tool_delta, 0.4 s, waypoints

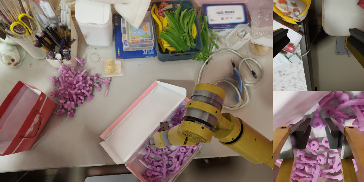R 133 754 32, -1 100 0, 99 1 17, 25. L -530 623 -25, 0 100 -3, 100 0 3, 91. Camera 774, 6 96 28, 100 -6 0

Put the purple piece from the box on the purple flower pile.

R500500502500500500499 L500500500
